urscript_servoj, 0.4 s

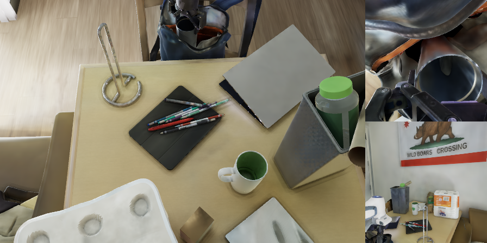R joints 3 13 -2 -149 0 163 27, 433 11 63, 0 0 -100, 46 89 0, 79. Camera 1281 112 974, -45 -6 -89, -14 99 0
servoj([0.0584, 0.2269, -0.0372, -2.6070, 0.0026, 2.8424, 0.4636])
rq_move(25)

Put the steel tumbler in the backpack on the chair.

servoj([0.0367, 0.4136, -0.0287, -2.5392, 0.0180, 2.9556, 0.4345])
rq_move(140)
